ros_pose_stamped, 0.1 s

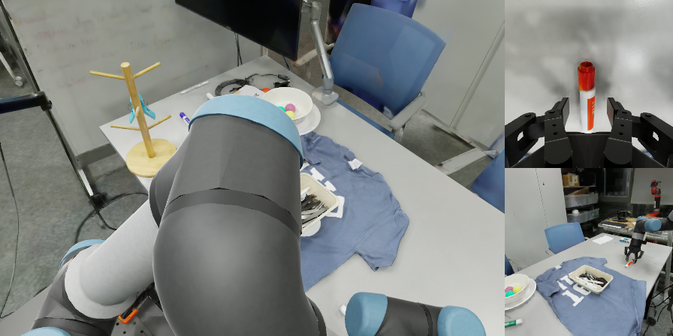R 473 -298 28, 8 37 -93, -97 23 1, 45. Camera 104 -292 874, 49 44 -75, 67 -74 0
pose: {position: {x: 0.4726, y: -0.2980, z: 0.0285}, orientation: {x: -0.609, y: 0.769, z: 0.123, w: 0.148}}
gripper: {position: 0.0451}

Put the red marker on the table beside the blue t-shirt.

pose: {position: {x: 0.4724, y: -0.2976, z: 0.0564}, orientation: {x: -0.609, y: 0.769, z: 0.123, w: 0.149}}
gripper: {position: 0.0452}
